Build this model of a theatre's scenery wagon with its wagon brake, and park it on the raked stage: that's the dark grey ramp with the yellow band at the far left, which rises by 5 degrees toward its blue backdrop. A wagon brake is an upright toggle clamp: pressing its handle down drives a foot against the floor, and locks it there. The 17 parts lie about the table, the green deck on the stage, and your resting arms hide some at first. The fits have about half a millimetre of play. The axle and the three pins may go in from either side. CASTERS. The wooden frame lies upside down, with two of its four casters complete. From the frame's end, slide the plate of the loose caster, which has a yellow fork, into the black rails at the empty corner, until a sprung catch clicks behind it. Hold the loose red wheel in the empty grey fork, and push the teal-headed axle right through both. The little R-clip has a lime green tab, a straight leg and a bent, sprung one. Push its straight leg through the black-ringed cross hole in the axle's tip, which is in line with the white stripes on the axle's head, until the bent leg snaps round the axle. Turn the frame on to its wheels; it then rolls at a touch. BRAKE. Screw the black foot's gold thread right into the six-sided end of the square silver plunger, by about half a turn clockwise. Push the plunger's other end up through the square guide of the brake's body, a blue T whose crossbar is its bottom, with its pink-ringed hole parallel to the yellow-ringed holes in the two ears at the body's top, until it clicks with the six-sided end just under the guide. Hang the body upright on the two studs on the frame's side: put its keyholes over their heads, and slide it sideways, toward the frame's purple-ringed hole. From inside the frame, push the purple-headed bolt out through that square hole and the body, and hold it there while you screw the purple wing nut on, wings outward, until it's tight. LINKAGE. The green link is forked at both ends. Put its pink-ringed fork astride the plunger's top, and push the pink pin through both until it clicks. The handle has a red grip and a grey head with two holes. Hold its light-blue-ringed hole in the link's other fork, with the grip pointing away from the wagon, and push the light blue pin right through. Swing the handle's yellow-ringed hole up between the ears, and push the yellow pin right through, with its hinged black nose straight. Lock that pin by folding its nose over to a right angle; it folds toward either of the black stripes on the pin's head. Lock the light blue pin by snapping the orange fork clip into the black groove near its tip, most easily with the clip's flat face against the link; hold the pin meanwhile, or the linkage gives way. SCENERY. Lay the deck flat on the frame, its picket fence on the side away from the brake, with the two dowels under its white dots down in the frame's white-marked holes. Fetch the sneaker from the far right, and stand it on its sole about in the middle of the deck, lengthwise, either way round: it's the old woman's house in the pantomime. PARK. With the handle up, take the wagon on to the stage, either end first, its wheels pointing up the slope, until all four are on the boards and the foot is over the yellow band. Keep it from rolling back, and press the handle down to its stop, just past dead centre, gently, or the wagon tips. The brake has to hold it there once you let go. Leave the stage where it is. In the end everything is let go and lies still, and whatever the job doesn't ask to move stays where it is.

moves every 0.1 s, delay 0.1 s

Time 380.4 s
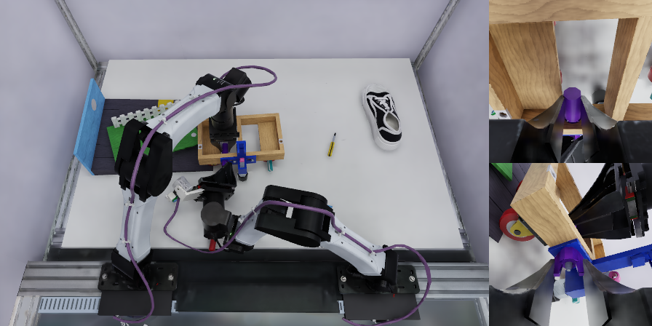C561 R488719366490499600546411504032 L486719384498598518600501506017

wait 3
L499500501
L499500501500499499490
L498500501501498499490
R500501500 L498501501501497500490
L497501501501496500490
L497501501501496500490
L497501501501496500490
L497501500501496500490
L497501500501496500490
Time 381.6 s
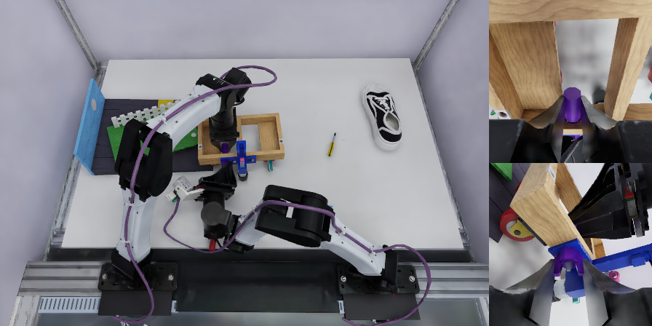C561 R488718366491499600546411504032 L486719384498598518600501507018

L497501501501496500490
L497501500501497500490
L497501500
L498501501
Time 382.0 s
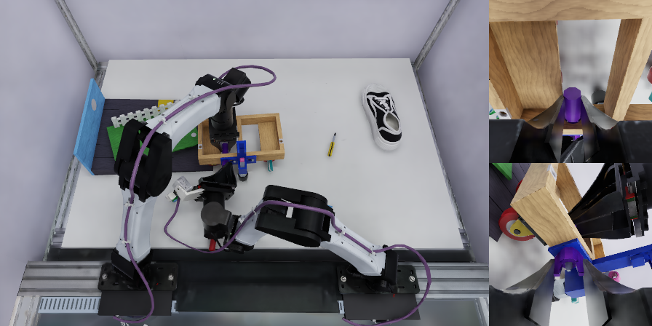C561 R488719366491499600544410504032 L486719384498598519600500509018

L498501500
L498501500
L498501500
L498501500
L498501500
R500501500500500504490 L498501500
R501501500500500507490
R501500500499500510490
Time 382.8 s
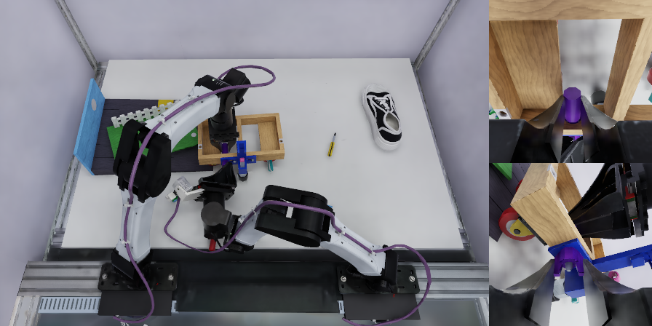C561 R488719366491499600545411504032 L486719384498598520600500509017

R501500500499499513490
R501500499499499515490
R502500499499499516490
R500500500500500500490
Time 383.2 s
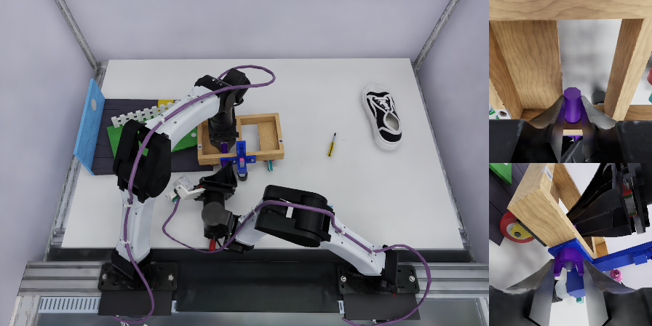C561 R488719366491499600551414504032 L486719384497598520600501509017

R500500500500500500490
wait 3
R500501500 L500500499
L500499498
R500501500500500498490 L500499498498501500490
R500502500 L500499497
R500502500 L500498496
R500502500500500498516 L500498497498501501515
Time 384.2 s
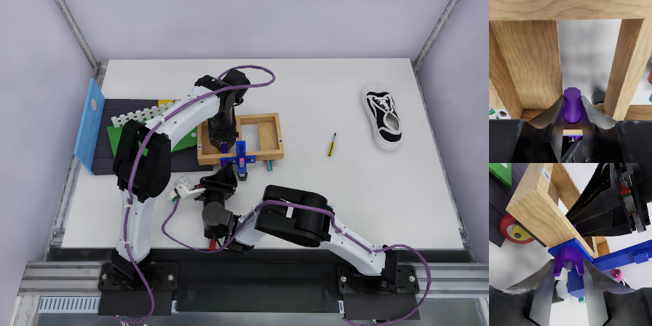C561 R487719366490498600553415504032 L486719384497598520600501510017

R500502500500500498516 L500498497498501501515
R500501500499500498514 L499498497499501501514
R500503500499500497500 L501499496498502500500
R500503500499500497500 L502497495498503500500
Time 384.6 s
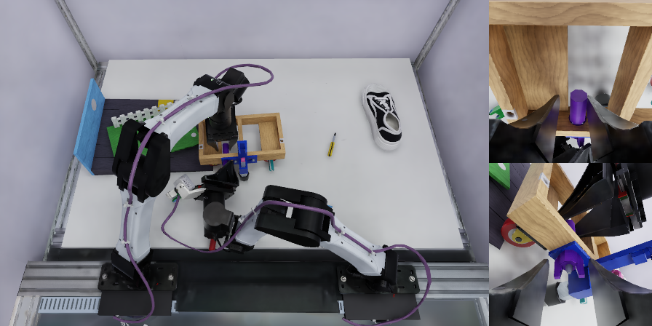C561 R487718366491498600554416503046 L485719385497598521599501512032

R500502500 L502496496498503500500
R501502492 L502482496498503500500
R501502485 L502469496498503500500
R503497474 L500457495498503500500
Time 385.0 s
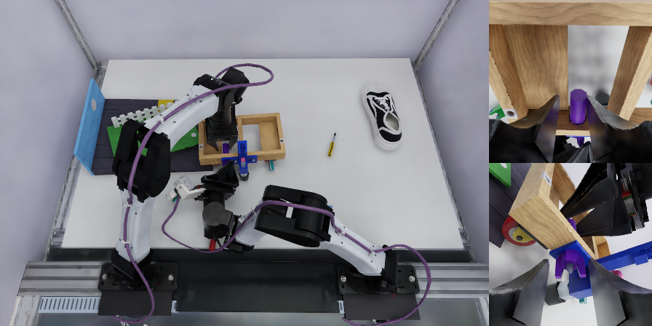C561 R487718366490498600553415503046 L485718386497598521599501512032

R504493463 L496454492497504500500
R510493465495495500495 L483461483496510497517
R517490472491491502495 L471466477496516493517
R517486486491493505500 L473474476496517493512
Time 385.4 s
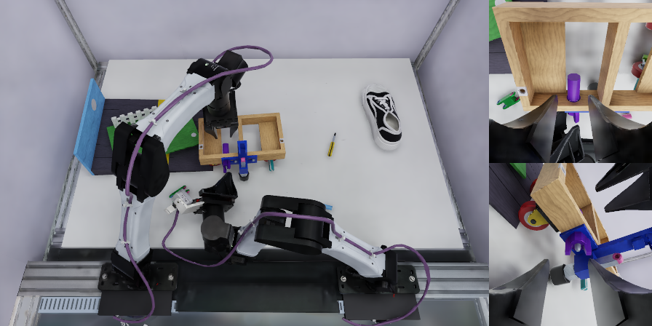C561 R487720357486501599548413508044 L484706388499597524599498511042

R515488493488489508500 L473472475500521489500
R514500494485485506500 L479474477503526486500
R521512493482481502500 L478484472505530484500
R522511494480480502500 L478486474509531483500
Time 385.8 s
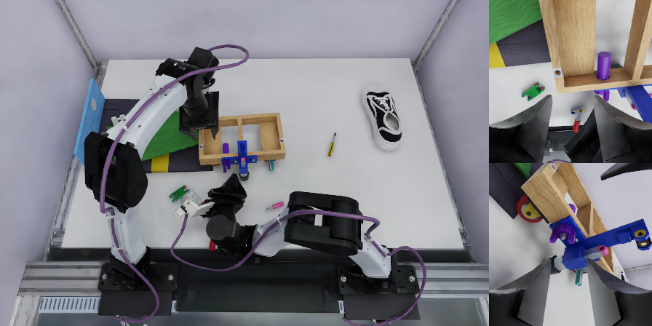C561 R492715354475510596550417522042 L472701382509597523600491500049

R519509495480480504500 L481491476514531483500
R518510493479479504500 L486494477517532483500
R518511491479478504500 L491500478520533484500
R518513489478477503500 L493503480521533485500
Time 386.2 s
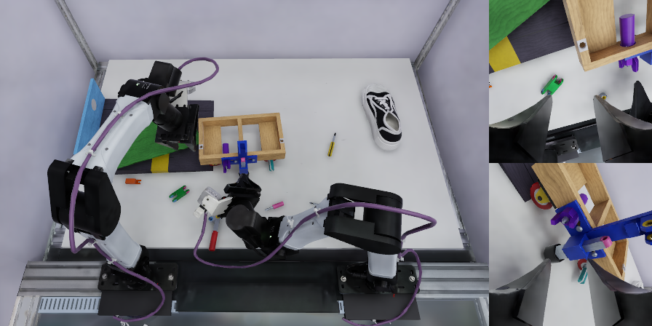C561 R499716353455528585545425548042 L460701372527592529595479478049

R518512488478477503500 L496508481524532487500
R517512487478477503500 L498511481525531488500
R517512485478476503500 L501515481527530489500
R517513483478476503500 L502516483529530490500
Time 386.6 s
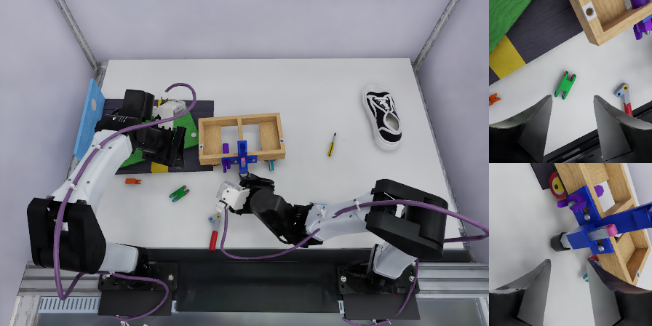C561 R504717353441539571537435567042 L455707364538585536589478459049

R517514481478475502500 L504519484530529491500
R517514479478475502500 L505521485531529493500
R517514478478474502500 L507523486532528494500
R517514476479474501500 L508521487532527494500
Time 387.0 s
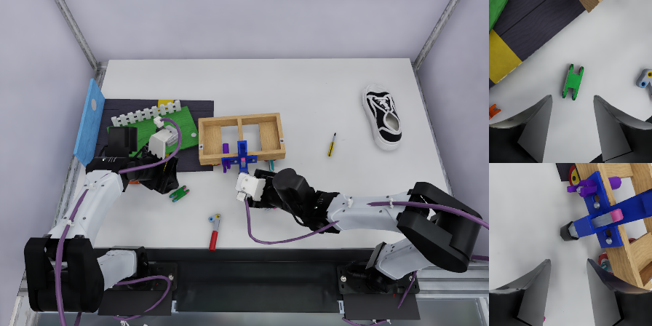C561 R510718353429549551525451583042 L451717356548575545579485441049

R512513476484478501500 L510511494527523495500
R511511475484477501500 L513498501521519496500
R511507476484476503500 L515488507516516496500
R515504480482475504500 L515487505511513496500
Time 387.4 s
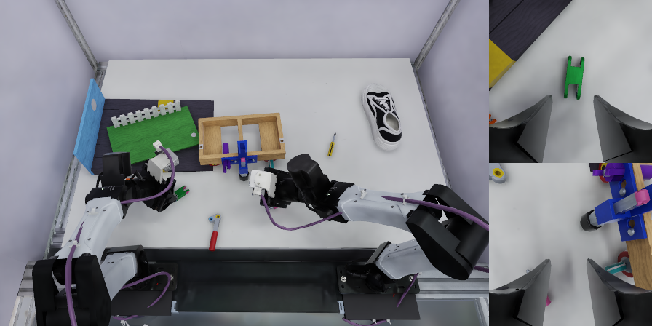C561 R515722350422556528510466594042 L450724352555566552571496430049

R515498483482474505500 L514491501507511496500
R505496483487478505500 L513493499505510496500
R505499480487479505500 L513493498505510496500
R507502477487480504500 L512494497504508496500
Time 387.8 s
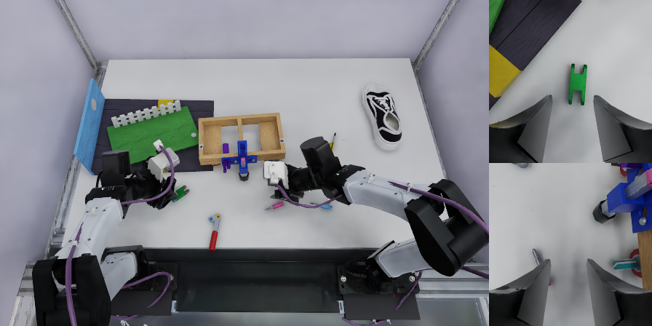C561 R520722350418557505493481598042 L451722354557562553568500427049

R508501480486481504500 L509496497502506497500
R507499486490486504500 L506498498501504497500
R506499484490487504500 L504500498
R506499482490487504500 L502501498
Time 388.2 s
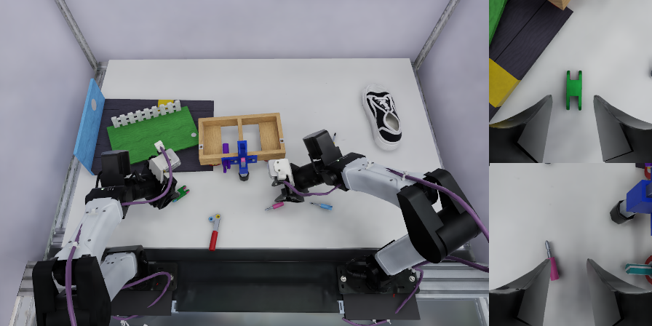C561 R522723348418556491482490598042 L453721354561559552564501423049

R508498485489487505500 L500502498
R509498487488487505500 L499502499
R507498486490489505500 L499502499
R504497485492491504500 L499502499
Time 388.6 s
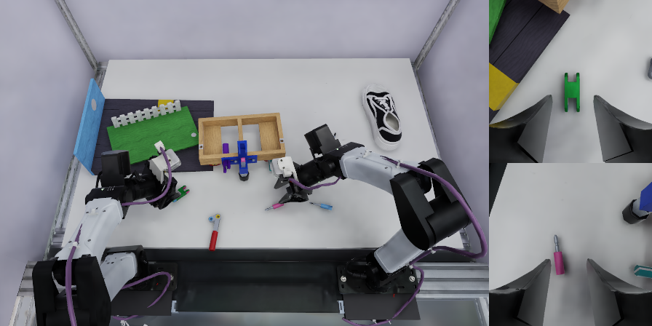C561 R525724348419555480473497596042 L453721353563558552563500423049

R501495484494494504500 L499502499
R500494487495496504500 L499502499
R499494491496498504500 L499502499
R498494492496498504500 L499502499
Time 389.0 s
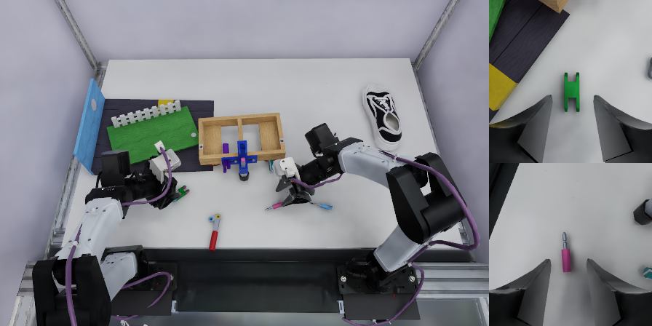C561 R526724345420554474468500595042 L453721353563559551563500423049

R498495494497499504500
R499496497498499503500
R500498499
hold
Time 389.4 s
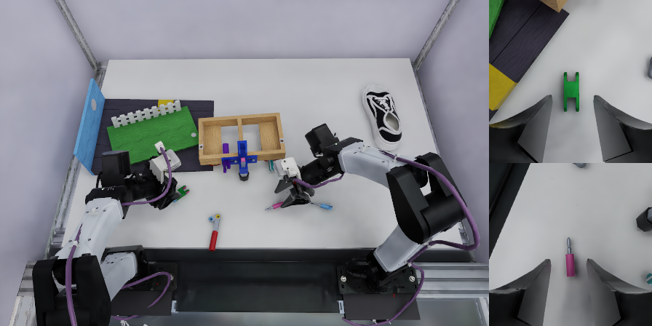C561 R525723344419551471467501594042 L453721353563559551563500423049

hold
hold
hold
R500510502500498499500 L499510500501500499500
R500517502501496499500 L499517501503500498500
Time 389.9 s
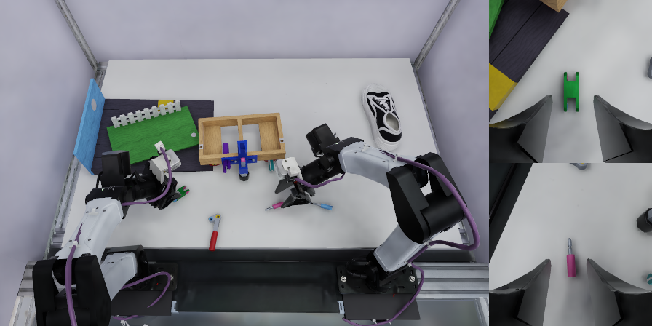C561 R525723344418550471467501594042 L453721353563559551563500423049

R501520502501495499500 L499519502504500497500
R501519501501496500500 L499512507506500497500
R501514502502497501500 L500503512509501496500
R500512502502498501500 L501500513509502496500
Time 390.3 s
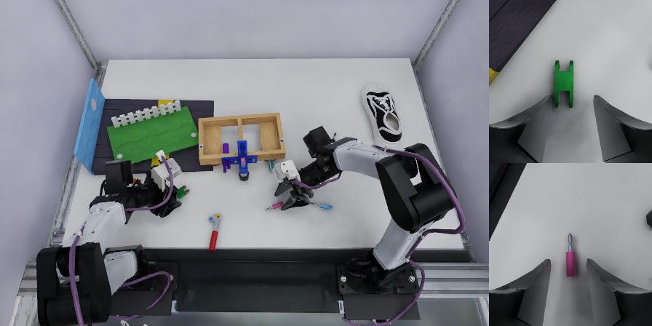C561 R525728344420551467463502593042 L453730351562560550565496424049

R499510502 L502500510508502497500
R499510501 L503499509508503498500
R500510501 L503499509508503498500
R500511500 L503500508507503498500
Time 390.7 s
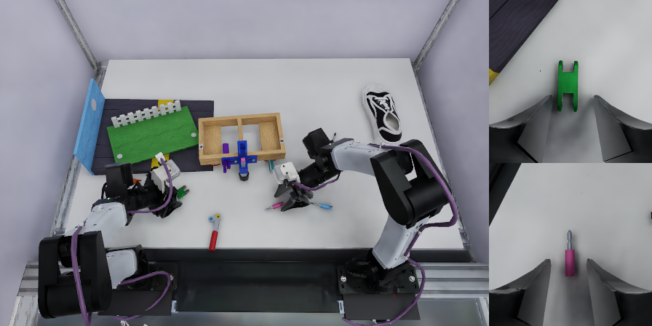C561 R525731345420551467462501593042 L452733352563558552565497424049

R500512498 L502500507506503498500
R501510497 L502497507506502499500
R501508496 L501497505505502499500
R502507494 L501497504504501499500
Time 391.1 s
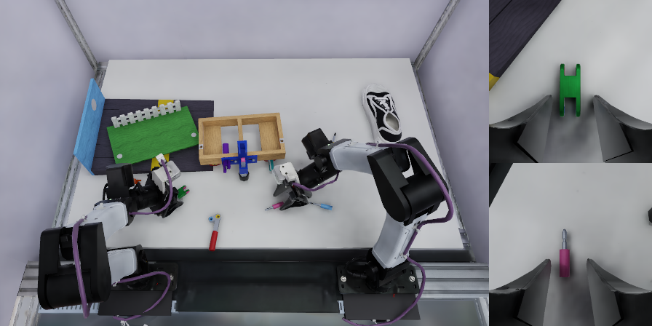C561 R525732346420551467462500592042 L453734353564556552564498423049

R503507493 L501497503503501499500
R503507493 L501497503503501499500
R503507493 L501497502
R503506493 L501497502
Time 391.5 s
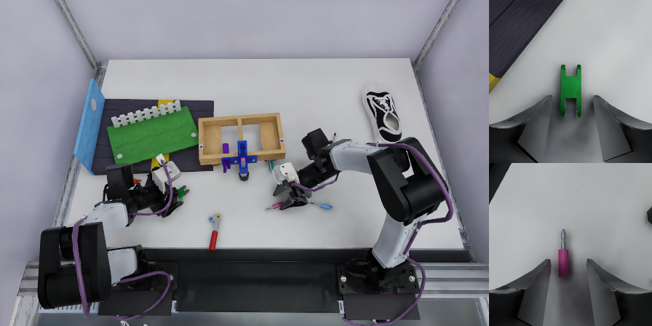C561 R525733346420550468462499592042 L453734353564556553564499423049

R502504495 L501497502
R501502498 L501497502
L501497502
L500498501
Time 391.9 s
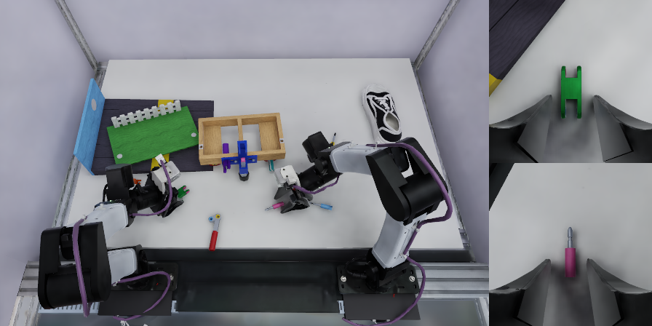C561 R525734345420551467462501592042 L453733353565554553564500423049

hold
hold
hold
R500500500500499500460 L500499501500500500462
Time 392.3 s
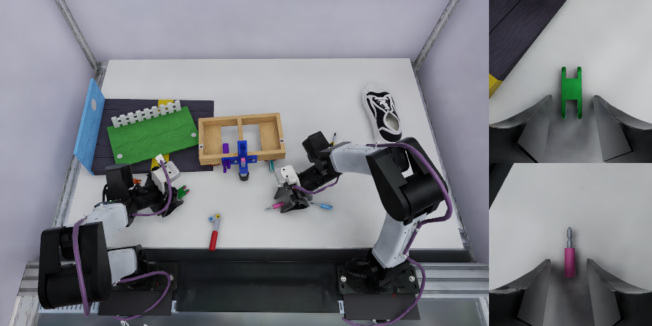C561 R525734345420551467462501592042 L453733353565554553563500423049

R500500500500499500460 L500499501500500500462
R500499500500499500471 L500499501500500500473
R500499501500500500490 L500500500500500500490
R500499501500500499490 L500499501500500500490
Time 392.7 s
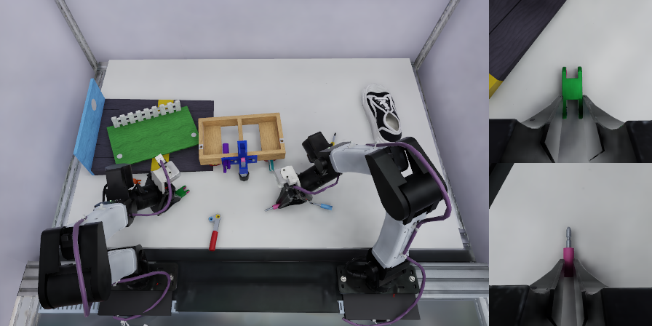C561 R525734345420550466461500592011 L453733353565554553563500423022

R500499501500500499490 L500499501500500500490
hold
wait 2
R499499502
R499499503
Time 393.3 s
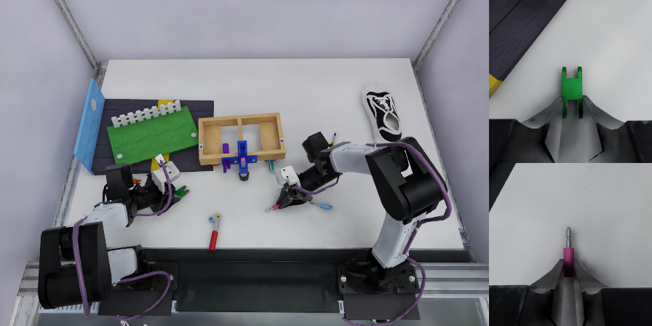C561 R525734344420550466461501592011 L453733353565554553563500423022

R499499503
R500500502
hold
hold
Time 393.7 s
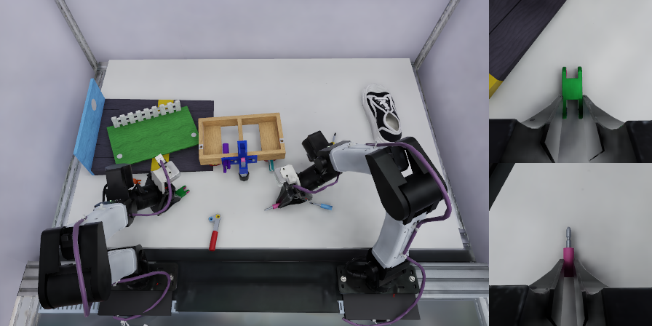C561 R525734345420550466461500592011 L453733353565554553563500423022

L502486500500499500490
L504472500500498500490
L515464499500492500490
L524466497498485500490
L524482492493482500490
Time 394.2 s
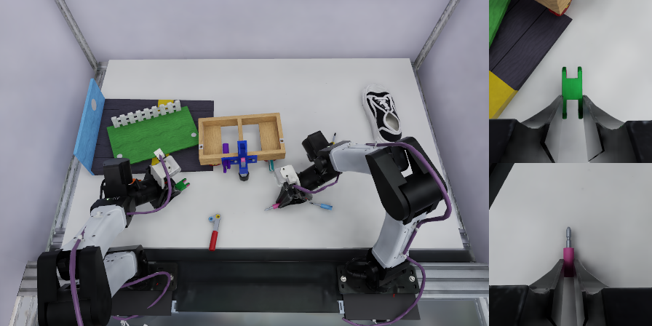C561 R525734345420550466461500592011 L458721354566549557562507422022

L521490494490474500490
L518493499490467500490
L511493504493469500490
L513485509497466500490
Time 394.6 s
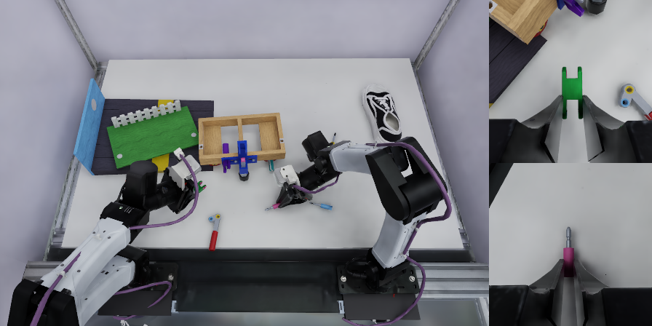C561 R525734345421551466461500592011 L469719349561554558568501427022

L511481515499461500490
L509483514501467500490
L514481512502466499490
L512483514503462499490
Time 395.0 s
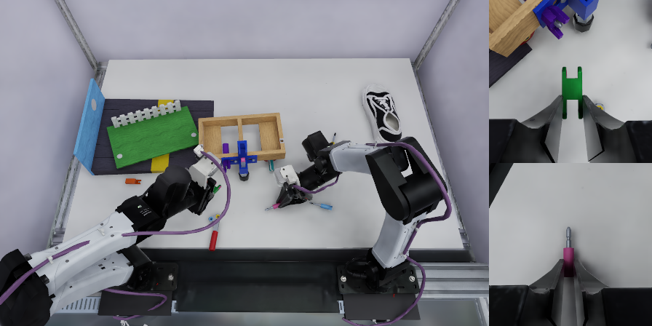C561 R525734345421551466461500592011 L478715348549558565580500440022

L509484513504467499490
R499485502499501500490 L516482511505467498490
R499470505498502500490 L513482511505463497490
R499471505 L509484511505469498490
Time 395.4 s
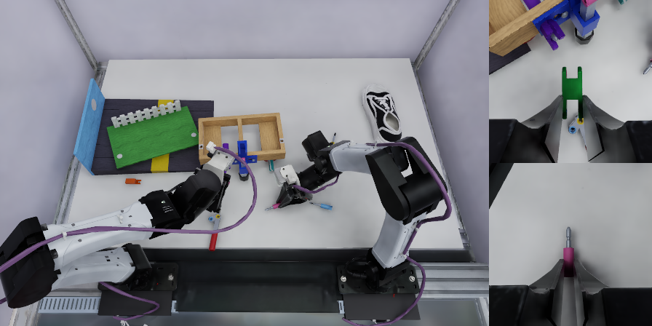C561 R525733345421551466461501592011 L486712348533560573591501458022

R500466514495505499490 L511486508506472498490
R501467521491509498490 L503488508506472499490
R502465529486512497490 L508489507506471501490
R502476520487510497490 L506490505506478500490
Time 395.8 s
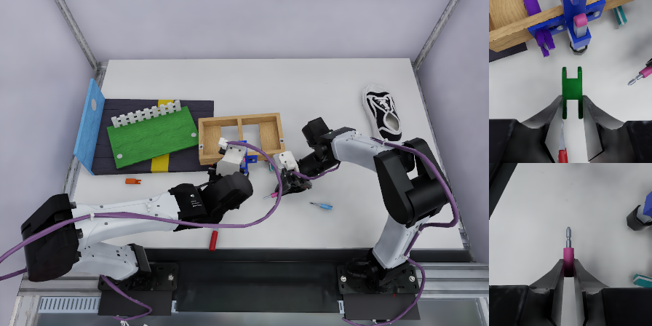C561 R524721353419550470466501594011 L496709349516561578598501479022

R503481517484511496490 L504491506507477500490
R503482516481512496490 L501491508507477501490
R501477524481513496490 L508489509507476502490
R501479521485511498490 L504491507507481502490
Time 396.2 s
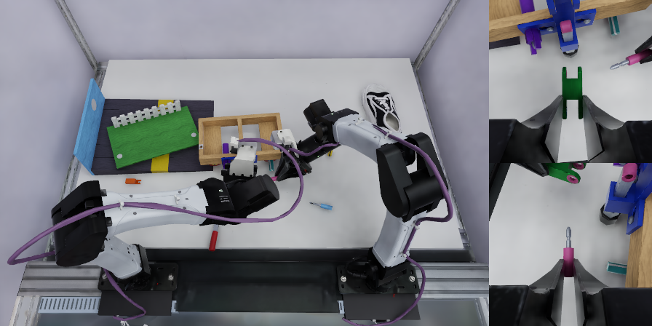C561 R524716360418550472474510596011 L501708349506562579600500492022

R500482515485510498490 L493493509508485503490
R499486509485509498490 L484493511508489503490
R497486511486508498490 L485492514509491504490
R497487512488508499490 L489492515509493503490
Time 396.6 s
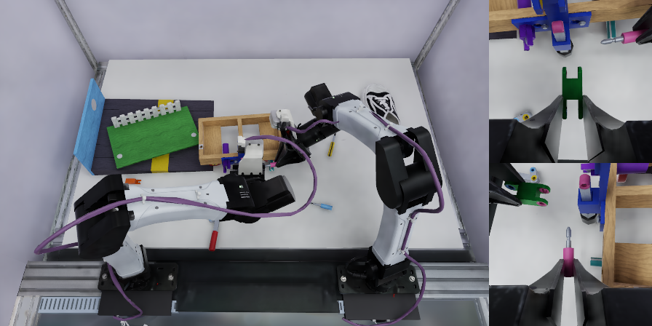C561 R523711367417550475483520597011 L504708349499563578600500501022

R498489510489507499490 L490491515509493503490
R499492506491506499490 L490492515509494503490
R497494503493504500490 L490492516509494503490
R495496500495503500490 L490492517509495503490
